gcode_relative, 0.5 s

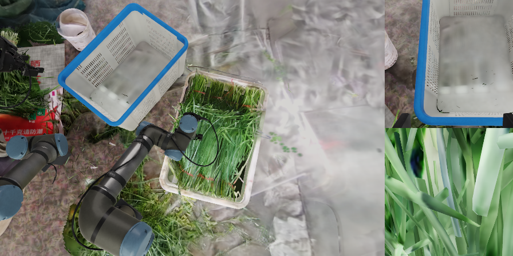R 565 -318 306, 1 0 -100, 42 -91 0, 88. L 371 356 628, 49 2 -87, 0 -100 -2, 87. Camera 398 -472 1537, 17 14 -98, 61 -79 0

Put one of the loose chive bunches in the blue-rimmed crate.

T1 G91 G1 X0.9 Y-0.6 Z0.2 A-0.2 B0.2 C0.2 S32.7
